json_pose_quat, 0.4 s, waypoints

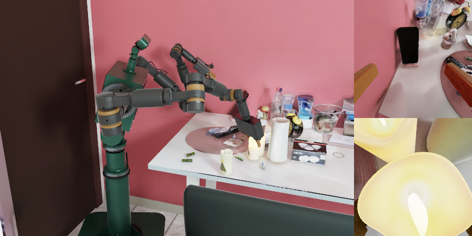R 700 -150 85, 35 22 -91, 54 -84 0, 52. L 539 398 266, 78 0 -62, -2 -100 -2, 72. Base. Camera 374 -1813 812, -2 94 -34, 100 3 0
{"right": {"position": [0.700, -0.150, 0.085], "rotation": [0.059, -0.938, -0.276, -0.202], "gripper": 0.052}, "left": {"position": [0.539, 0.398, 0.266], "rotation": [0.004, -0.901, 0.010, -0.434], "gripper": 0.072}, "base": [0.000, 0.000, 0.000]}

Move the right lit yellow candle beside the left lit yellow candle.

{"right": {"position": [0.701, -0.150, 0.083], "rotation": [0.059, -0.937, -0.277, -0.203], "gripper": 0.012}, "left": {"position": [0.539, 0.398, 0.265], "rotation": [0.003, -0.901, 0.010, -0.434]}, "base": [0.000, 0.000, -0.001]}
